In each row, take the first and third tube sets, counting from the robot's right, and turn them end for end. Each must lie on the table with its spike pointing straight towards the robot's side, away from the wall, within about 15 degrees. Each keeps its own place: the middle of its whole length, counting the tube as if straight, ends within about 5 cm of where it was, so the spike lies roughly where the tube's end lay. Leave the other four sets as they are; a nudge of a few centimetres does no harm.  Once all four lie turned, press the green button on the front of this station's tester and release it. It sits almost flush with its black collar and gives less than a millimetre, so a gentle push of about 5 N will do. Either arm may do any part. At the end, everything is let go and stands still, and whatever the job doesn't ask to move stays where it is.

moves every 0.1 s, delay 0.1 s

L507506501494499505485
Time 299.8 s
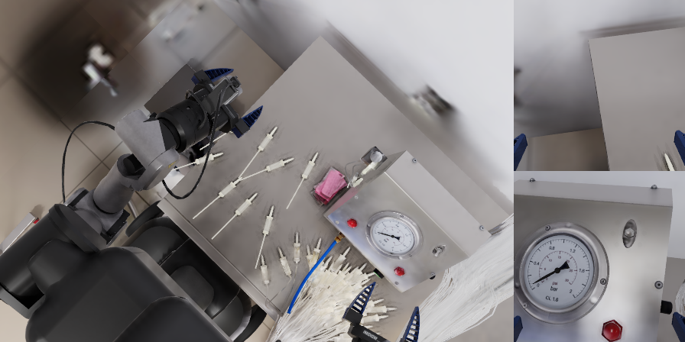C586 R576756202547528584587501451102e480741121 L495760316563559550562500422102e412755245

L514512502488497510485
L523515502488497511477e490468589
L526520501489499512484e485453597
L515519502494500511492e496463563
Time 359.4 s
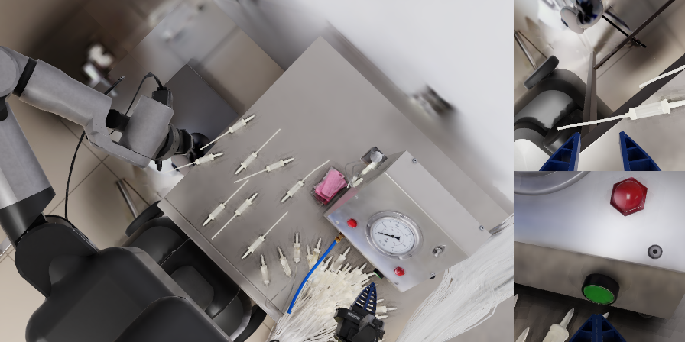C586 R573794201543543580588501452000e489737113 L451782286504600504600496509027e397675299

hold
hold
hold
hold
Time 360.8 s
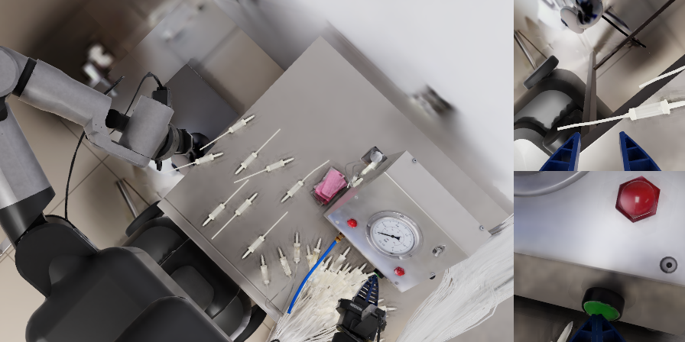C586 R575796205543545578588500452000e493738115 L451782286504600504600496509027e397675299

R504499504
R503499503
hold
R501499502
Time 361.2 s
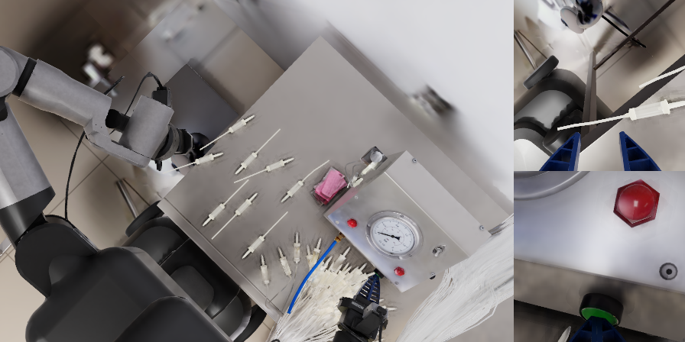C586 R576796206543545578588500452000e493739115 L451782286504600504600496509027e397675299

R501499502
R501498501
R501498501
R501498501
R501498501
R501499501
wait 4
R495498496
R490498491
R486491485500501500515
R485484482500501500515
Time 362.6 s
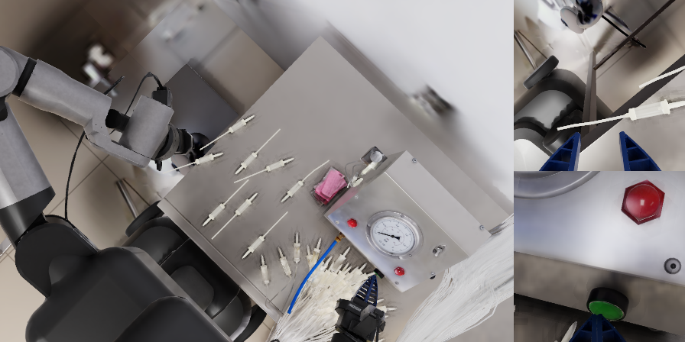C586 R574795204543544579588500452002e491737114 L451782286504600504600496509027e397675299

R487474485500500500526
R489469487499500500517
R495480493499500499509
R498495496
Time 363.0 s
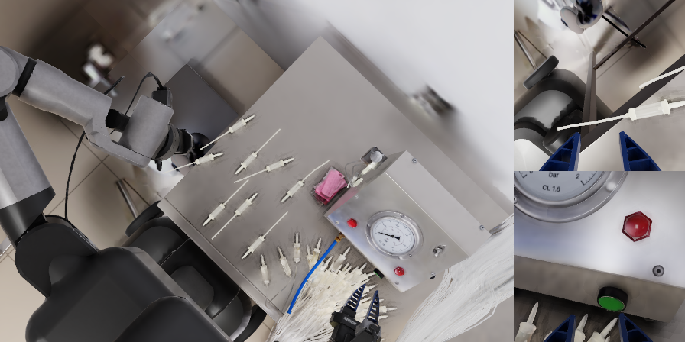C586 R569784200544544579588500452030e486732108 L451782286504600504600496509027e397675299

R499501498
R499501498
R499501498
R499501498
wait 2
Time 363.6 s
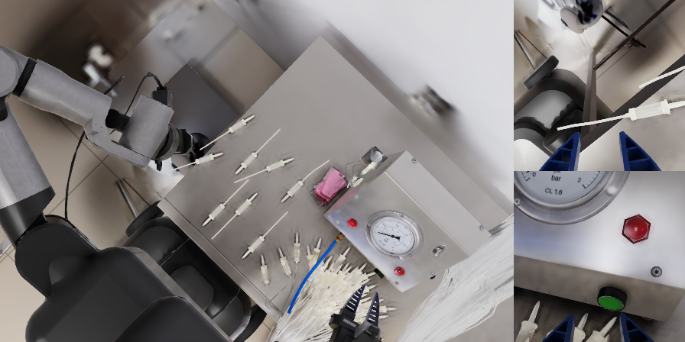C586 R569784199544544579588499452030e485731108 L451782286504600504600496509027e397675299

hold
hold
hold
hold
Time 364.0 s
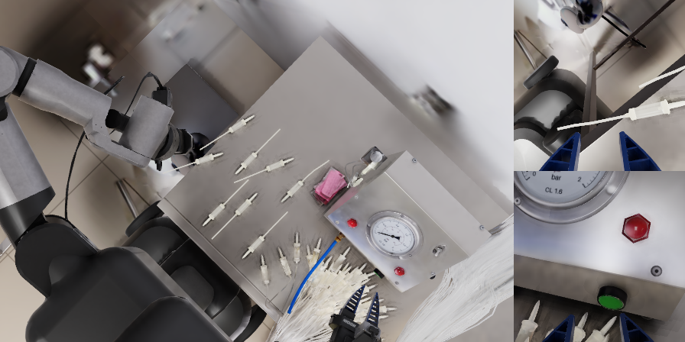C586 R569784199544544579588499452030e485731108 L451782286504600504600496509027e397675299

hold
hold
hold
hold
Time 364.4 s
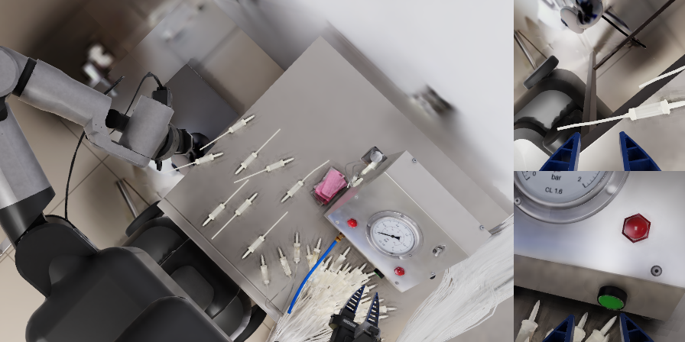C586 R569784199544544579588499452030e485731108 L451782286504600504600496509027e397675299

hold
hold
hold
hold
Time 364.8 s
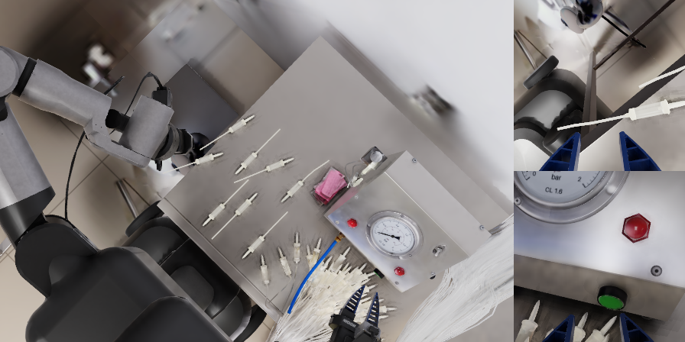C586 R569784199544544579588499452030e485731108 L451782286504600504600496509027e397675299

done
